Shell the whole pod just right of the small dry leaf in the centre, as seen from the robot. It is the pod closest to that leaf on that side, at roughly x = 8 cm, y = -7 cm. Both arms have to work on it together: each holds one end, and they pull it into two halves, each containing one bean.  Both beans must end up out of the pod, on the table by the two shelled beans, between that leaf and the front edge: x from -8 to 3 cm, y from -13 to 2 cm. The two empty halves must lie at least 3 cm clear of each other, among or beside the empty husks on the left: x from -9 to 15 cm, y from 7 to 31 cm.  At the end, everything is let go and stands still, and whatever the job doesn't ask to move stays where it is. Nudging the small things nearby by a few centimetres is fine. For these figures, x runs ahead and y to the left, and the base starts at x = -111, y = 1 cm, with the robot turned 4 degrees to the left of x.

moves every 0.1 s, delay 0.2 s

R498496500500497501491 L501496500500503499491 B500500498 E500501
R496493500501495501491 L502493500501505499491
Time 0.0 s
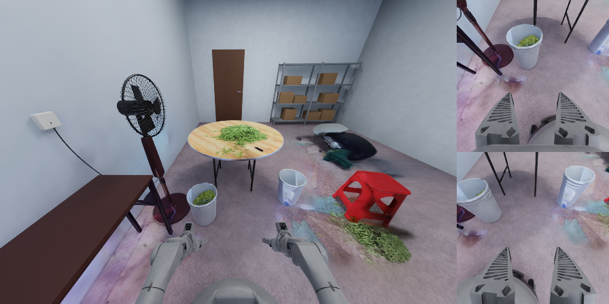C531 R567716349502587550600499498119e553611231 L450716350502587550600499499119e437611233 E500530

R491485498502489502486 L504484498502511498486
R485478496503484504491 L507478496503516496491
R486471495503479505486 L504472495504520496487
R484468495504476505491 L505467496504523496491
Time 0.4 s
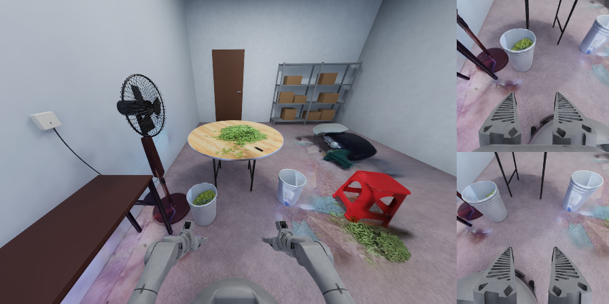C531 R564711349493585552600502509103e560611229 L452711351510585551599495487103e430609232 E500530

R486466496505475504487 L504465497505525496487
R484465496505475505491 L504464497505525496491
R484465496505475505486 L503465497505524496487
R484465497505475504491 L504464499506524495491
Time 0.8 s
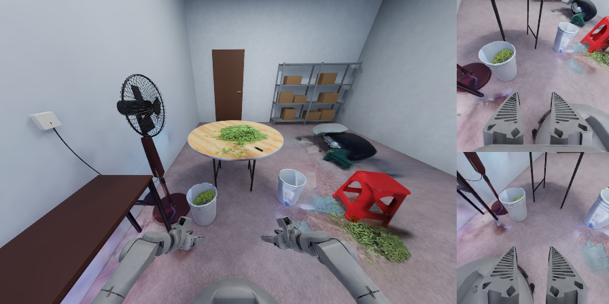C531 R556697348469580551590509542084e578609225 L457698349534580549589489456084e411601231 E500530

R485464499505475504487 L503464499506524495487
R483463499505475505491 L503464500506524496492
R484463500505475505487 L503463501506524496487
R484464500505475505491 L505463501505524495491
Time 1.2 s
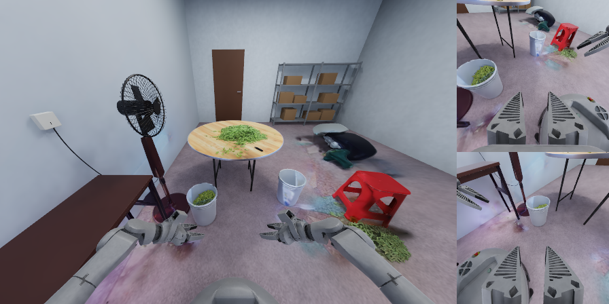C531 R549684346448575542572512568068e593604228 L460685347554574540570487430068e398591236 E500530

R485463502506475505487 L505463502506524495487
R484462502506476506491 L504461504506524495492
R484460503506476506486 L505461504506524495487e490476544
R484460503506476506491e511484546 L505459506507524495491e493475547
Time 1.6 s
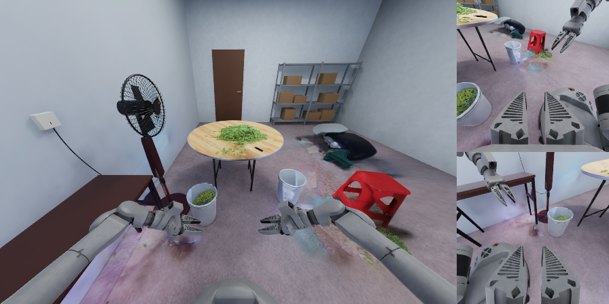C531 R540669344428566522538511592048e603599242 L464669345573566520536488408048e391582249 E500530

R484459505506476506487e508482550 L499458508508523495487
R489459508507476505491 L502457508507523494492
R488461509507479505500 L496460513508520497500
R494463513508482504500 L492457518509518497500e507437568
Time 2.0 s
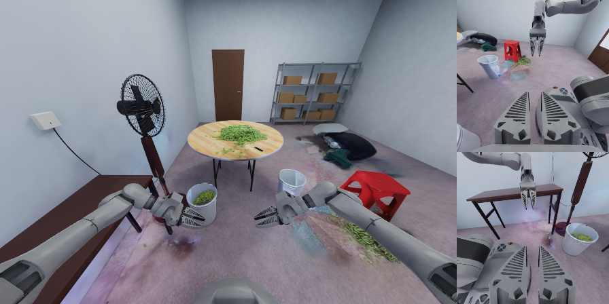C531 R532655341419558497502508600029e607594259 L469656341582557495500491400030e390572268 E500530

R499471514506488502500 L492461520508514497500e511446556
R502476518506493501500 L492466520508510498500e513454547
R501487510504497501500 L491472521507506499500e508468529
R501493507 L493478522507502500500e504481514
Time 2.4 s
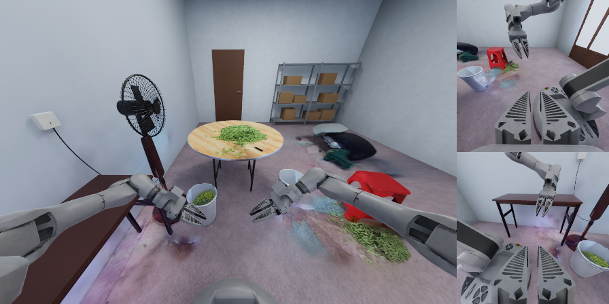C531 R528645341418554481479502598027e611583275 L471648339582553479479494402028e392557287 E500530

R501498502 L498488513504500500500
L500497502
hold
R499498501
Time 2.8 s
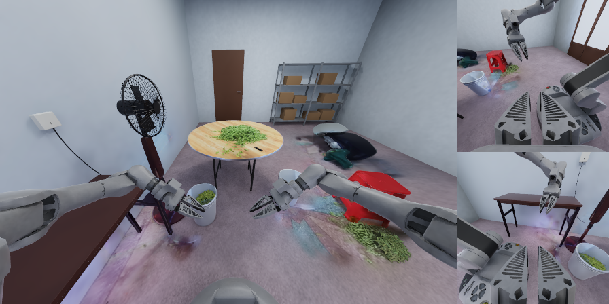C531 R528642343418554481477500597027e611581277 L469642344582554480476500403028e393550293 E500530

hold
hold
hold
hold
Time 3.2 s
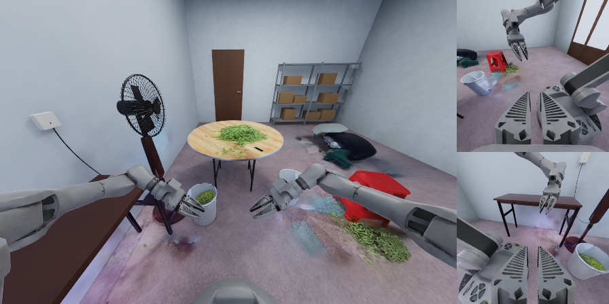C531 R528642343418554481477499597027e611581277 L469642344582554480476500403028e393550293 E500530

B505499500
B510499499
B515498499
B519498499
B521497498
B521497498
B522496499
B522496499
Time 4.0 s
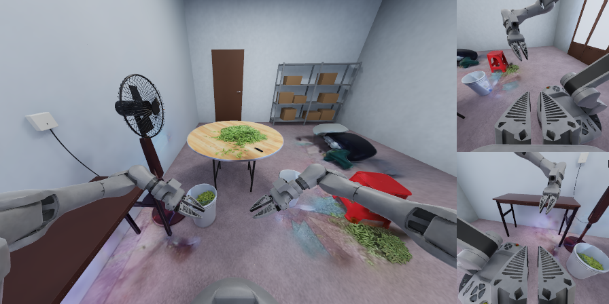C531 R528642343418554481477499597027e611581277 L469642344582554480476500403028e393550293 E500530

B522496498
B522496498
B522496498
B522497498
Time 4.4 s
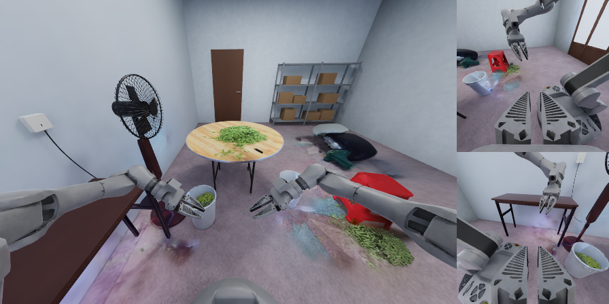C531 R528642343418554481477499597027e611581277 L469642344582554480476500403028e393550293 E500530

B522497498
B522497499
B522496499
B522496498
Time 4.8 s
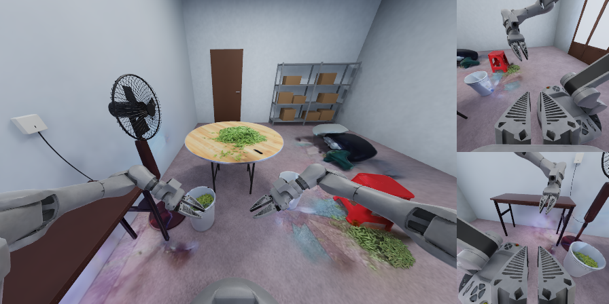C531 R528642343418554481477499597027e611581277 L469642344582554480476500403028e393550293 E500530

B522496498
B522496498
B521496498
B521497499
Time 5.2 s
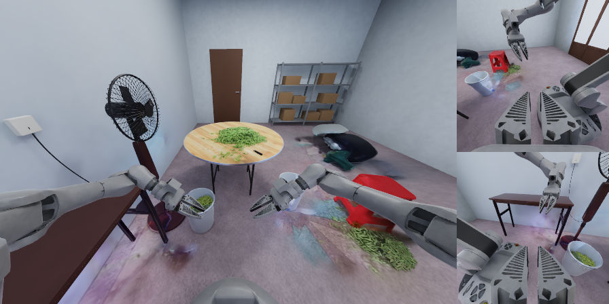C531 R528642343418554481477499597027e611581277 L469642344582554480476500403028e393550293 E500530

B521497499
B522497499
B522496498
B522496498
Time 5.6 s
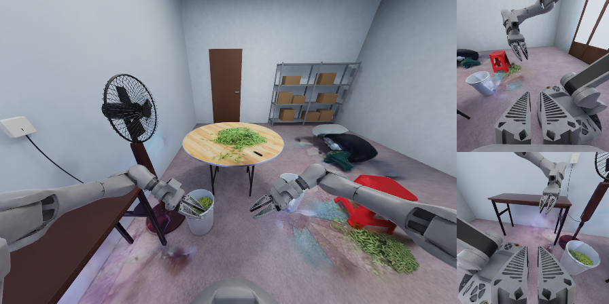C531 R528642343418554481477499597027e611581277 L469642344582554480476500403028e393550293 E500530

B522496498
B522496498
B522496499
B522496499
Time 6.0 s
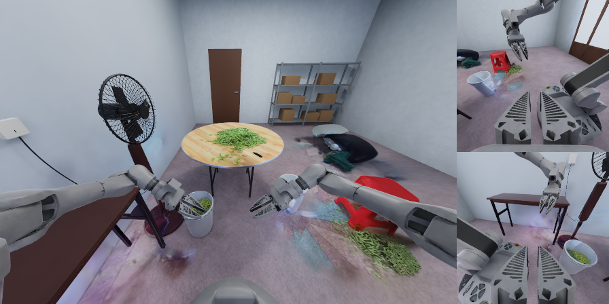C531 R528642343418554481477499597027e611581277 L469642344582554480476500403028e393550293 E500530

B522497499
B522497498
B522497498
B522496498
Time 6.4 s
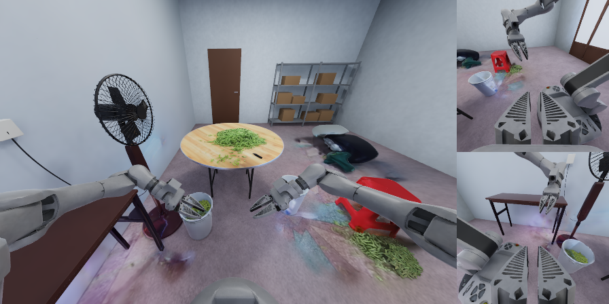C531 R528642343418554481477499597027e611581277 L469642344582554480476500403028e393550293 E500530

B522496498
B522496499
B522496499
B522497498
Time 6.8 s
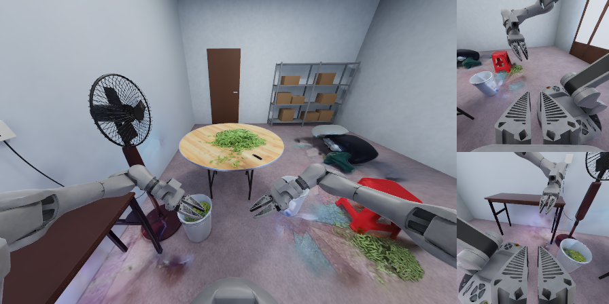C531 R528642343418554481477499597027e611581277 L469642344582554480476500403028e393550293 E500530

B522497498
B522497498
B522496498
B522496499
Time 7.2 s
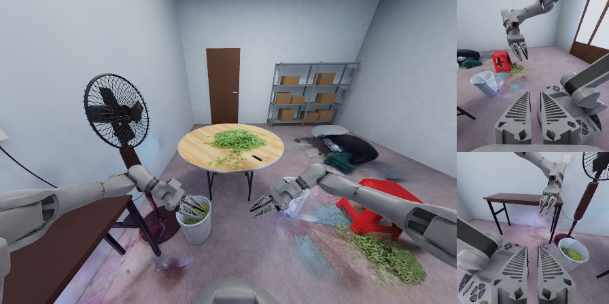C531 R528642343418554481477499597027e611581277 L469642344582554480476500403028e393550293 E500530

B521496499
B521496499
B521496498
B522497498
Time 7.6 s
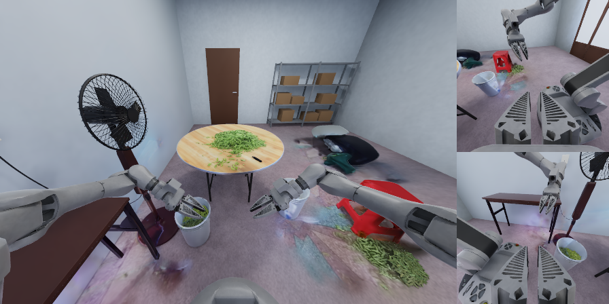C531 R528642343418554481477499597027e611581277 L469642344582554480476500403028e393550293 E500530

B522497498
B522497498
B522496498
B522496499
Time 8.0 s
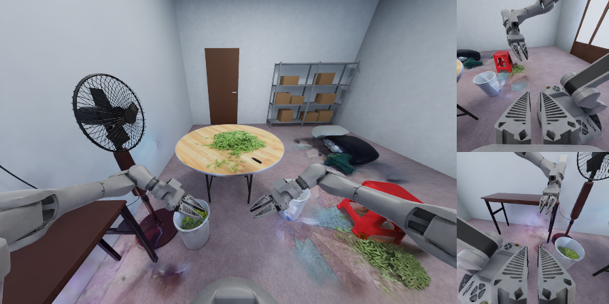C531 R528642343418554481477499597027e611581277 L469642344582554480476500403028e393550293 E500530

B522496499
B522496499
B522497498
B522497498
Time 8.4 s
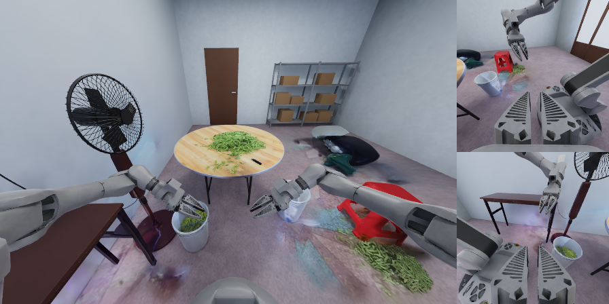C531 R528642343418554481477499597027e611581277 L469642344582554480476500403028e393550293 E500530

B522497498
B522496498
B522496498
B522496499
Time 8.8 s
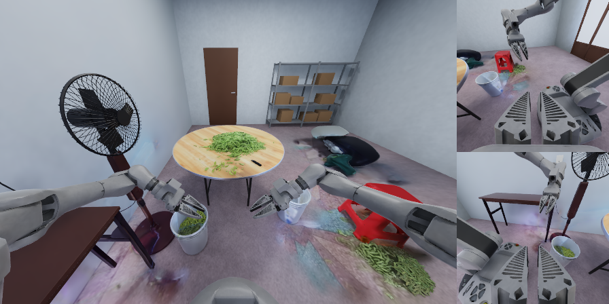C531 R528642343418554481477499597027e611581277 L469642344582554480476500403028e393550293 E500530

B522496499
B522497499
B522497498
B522497498
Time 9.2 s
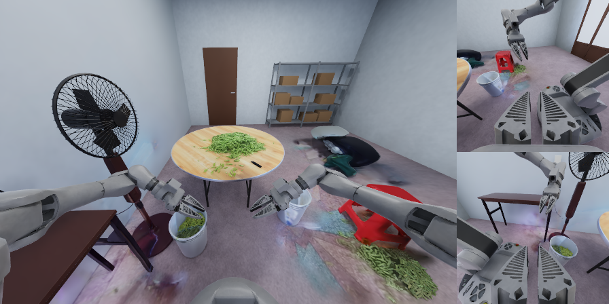C531 R528642343418554481477499597027e611581277 L469642344582554480476500403028e393550293 E500530

B522496498
B522496499
B522496499
B522496498
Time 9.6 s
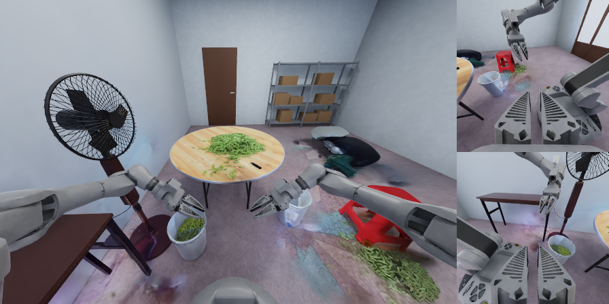C531 R528642343418554481477499597027e611581277 L469642344582554480476500403028e393550293 E500530

B521497498
B521497498
B521497498
B522496498
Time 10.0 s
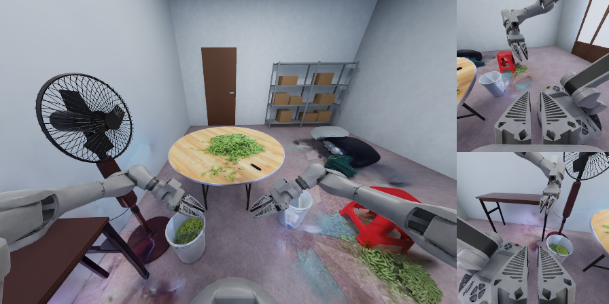C531 R528642343418554481477499597027e611581277 L469642344582554480476500403028e393550293 E500530

B522496499
B522496499
B522496499
B522496498
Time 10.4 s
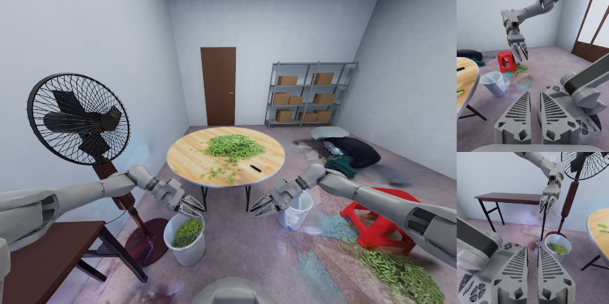C531 R528642343418554481477499597027e611581277 L469642344582554480476500403028e393550293 E500530

B522497498
B522497498
B522497499
B522497499
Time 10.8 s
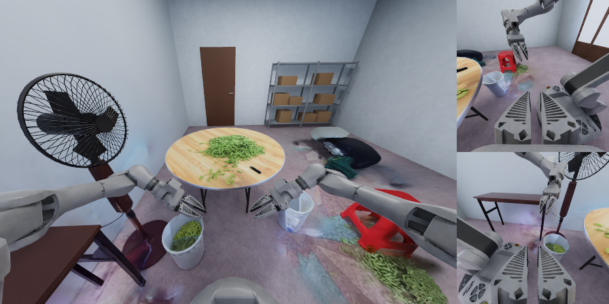C531 R528642343418554481477499597027e611581277 L469642344582554480476500403028e393550293 E500530

B522496498
B522496498
B522496498
B522496498
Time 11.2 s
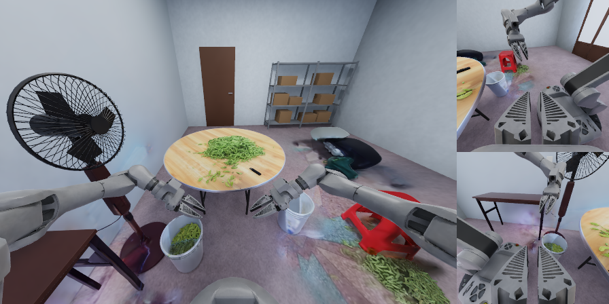C531 R528642343418554481477499597027e611581277 L469642344582554480476500403028e393550293 E500530

B522496498
B522497499
B522497499
B522497499
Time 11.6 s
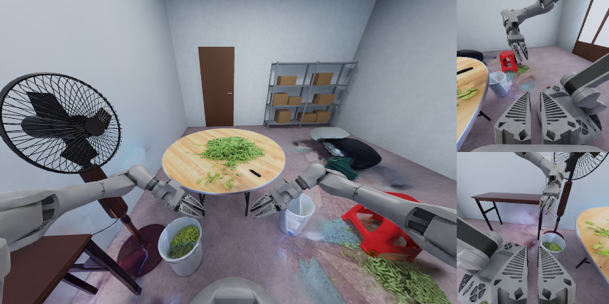C531 R528642343418554481477499597027e611581277 L469642344582554480476500403028e393550293 E500530

B522497498
B522496498
B522496498
B522496498
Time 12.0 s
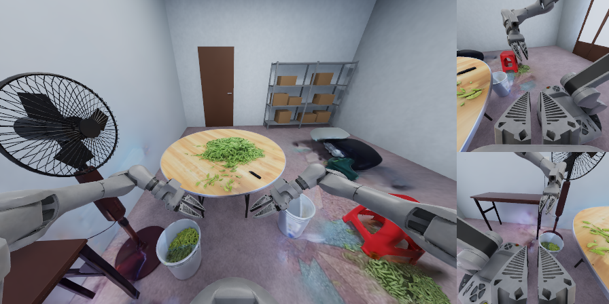C531 R528642343418554481477499597027e611581277 L469642344582554480476500403028e393550293 E500530

B522496499
B522497498
B522497498
B522497498
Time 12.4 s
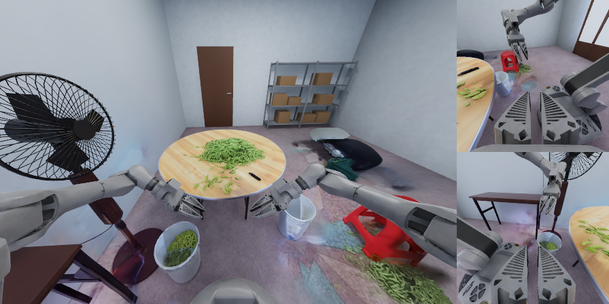C531 R528642343418554481477499597027e611581277 L469642344582554480476500403028e393550293 E500530

B522496499
B522496499
B522496499
B522496498
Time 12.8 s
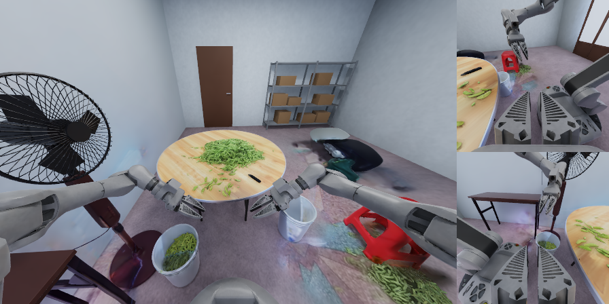C531 R528642343418554481477499597027e611581277 L469642344582554480476500403028e393550293 E500530

B522497498
B521497498
B521497498
B521497498
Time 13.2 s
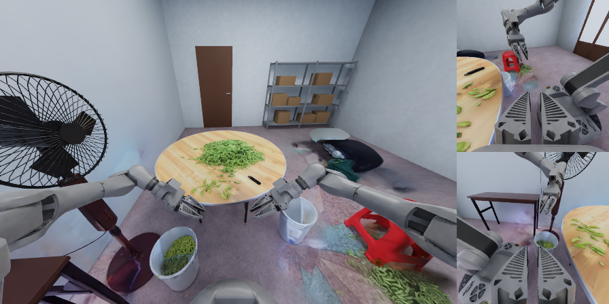C531 R528642343418554481477499597027e611581277 L469642344582554480476500403028e393550293 E500530

B522496499
B522496499
B522496498
B522496498
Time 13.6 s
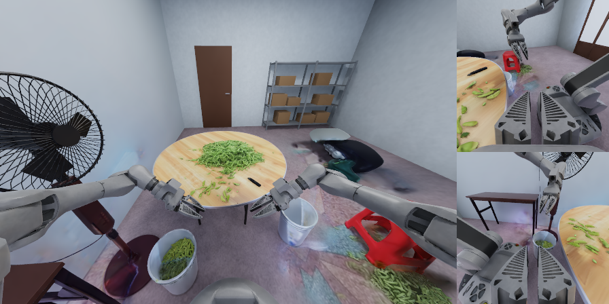C531 R528642343418554481477499597027e611581277 L469642344582554480476500403028e393550293 E500530

B522496498
B522497498
B522497498
B522497499
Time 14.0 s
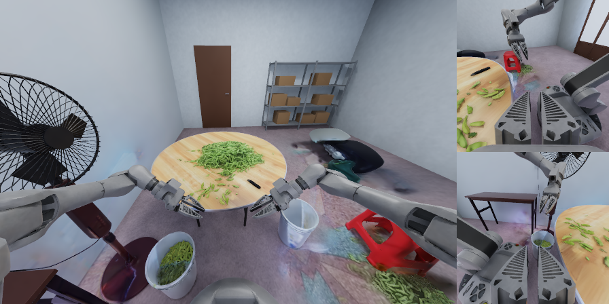C531 R528642343418554481477499597027e611581277 L469642344582554480476500403028e393550293 E500530

B522497499
B522496498
B522496498
B522496498
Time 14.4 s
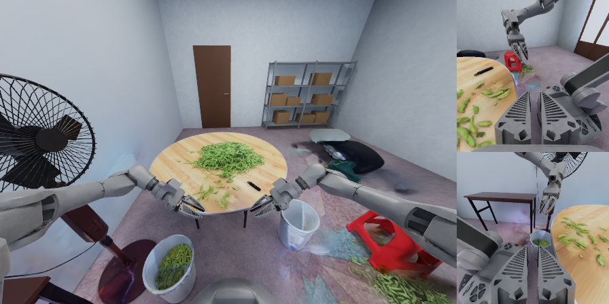C531 R528642343418554481477499597027e611581277 L469642344582554480476500403028e393550293 E500530

B522496499
B522497499
B522497499
B522497498
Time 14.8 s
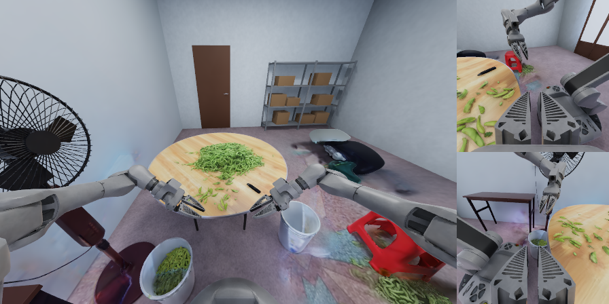C531 R528642343418554481477499597027e611581277 L469642344582554480476500403028e393550293 E500530

B522497498
B522496498
B522496498
B522496498
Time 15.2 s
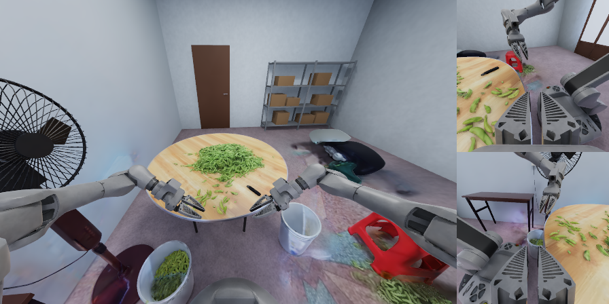C531 R528642343418554481477499597027e611581277 L469642344582554480476500403028e393550293 E500530

B522496499
B522497499
B522497499
B522497498
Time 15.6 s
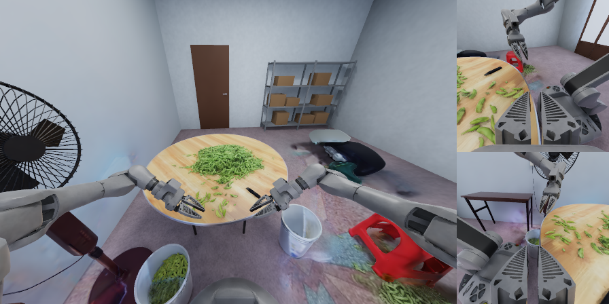C531 R528642343418554481477499597027e611581277 L469642344582554480476500403028e393550293 E500530

B522497498
B522496498
B522496498
B522496499
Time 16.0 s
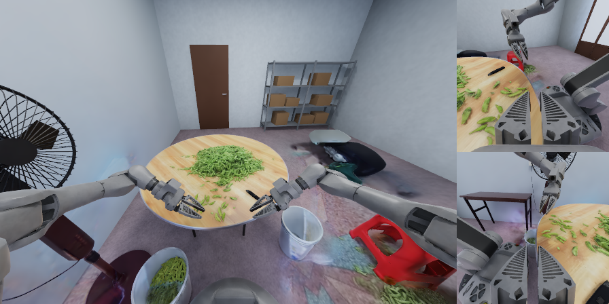C531 R528642343418554481477499597027e611581277 L469642344582554480476500403028e393550293 E500530

B522496498
B522497498
B522497498
B522497498
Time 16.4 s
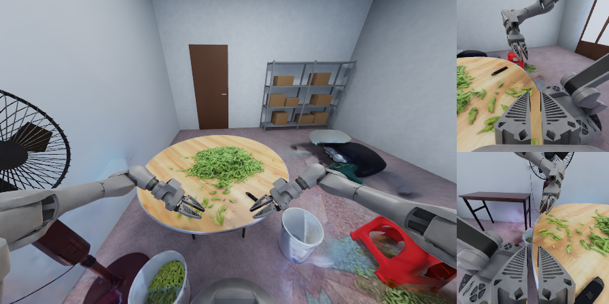C531 R528642343418554481477499597027e611581277 L469642344582554480476500403028e393550293 E500530

B522497499
B522496499
B522496499
B522496498
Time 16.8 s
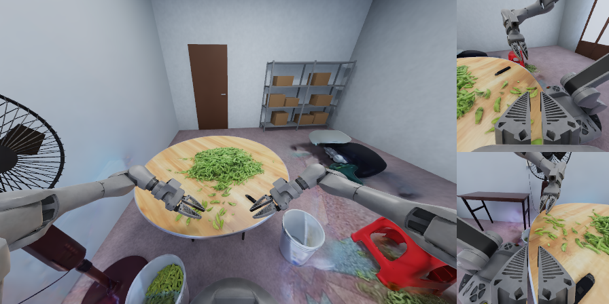C531 R528642343418554481477499597027e611581277 L469642344582554480476500403028e393550293 E500530

B522496498
B521497498
B521497498
B521497498
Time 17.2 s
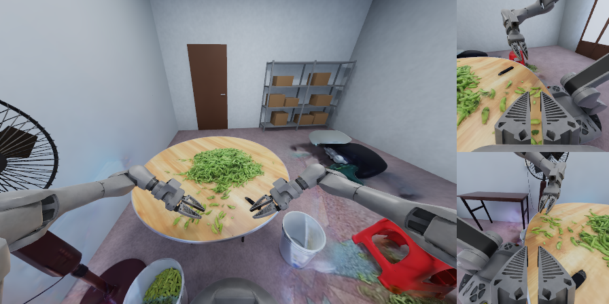C531 R528642343418554481477499597027e611581277 L469642344582554480476500403028e393550293 E500530

B522497499
B522496499
B522496498
B522496498
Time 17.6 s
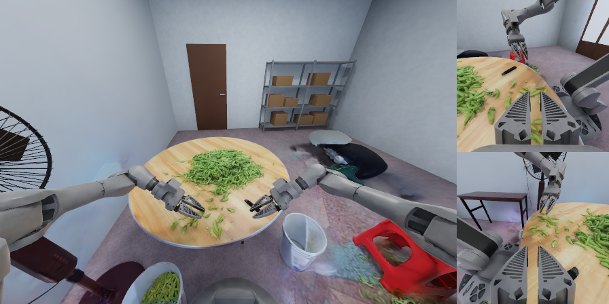C531 R528642343418554481477499597027e611581277 L469642344582554480476500403028e393550293 E500530

B522497498
B522497498
B522497499
B522497499
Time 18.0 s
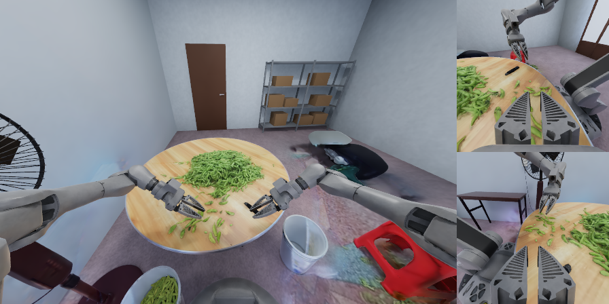C531 R528642343418554481477499597027e611581277 L469642344582554480476500403028e393550293 E500530

B522496498
B522496498
B522496498
B522496498
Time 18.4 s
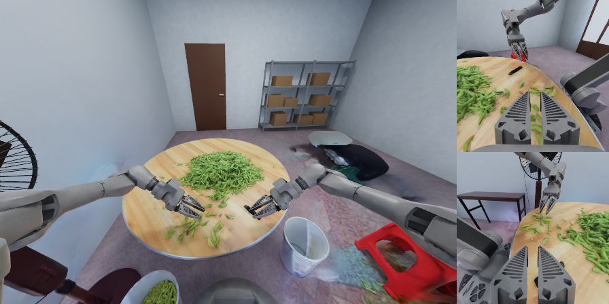C531 R528642343418554481477499597027e611581277 L469642344582554480476500403028e393550293 E500530

B522497498
B522497499
B517497499
B512498499
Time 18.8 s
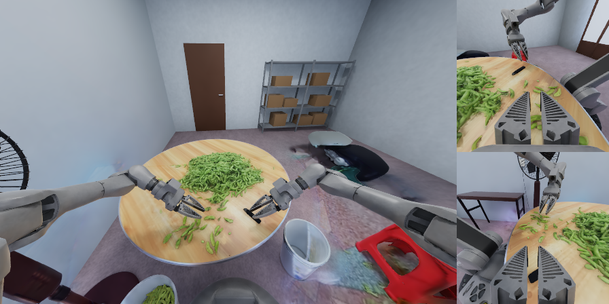C531 R528642343418554481477499597027e611581277 L469642344582554480476500403028e393550293 E500530

B507498499
hold
hold
hold
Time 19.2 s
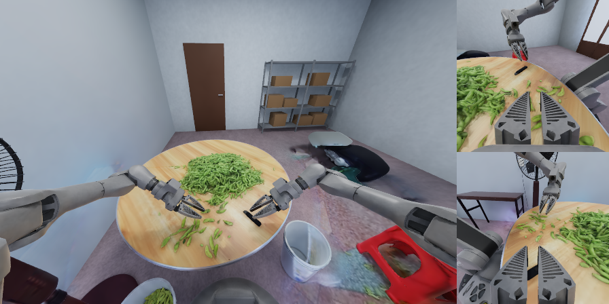C531 R528642343418554481477499597027e611581277 L469642344582554480476500403028e393550293 E500530

hold
R494503500500502500500 L506502501500501500500
R488505500499504500500 L513505502
R476510498499507499500 L526509504500503500500
R467513499499510499500e509498488 L536513504500505500500
R464516497499510499500e508499488 L542514504500505500500
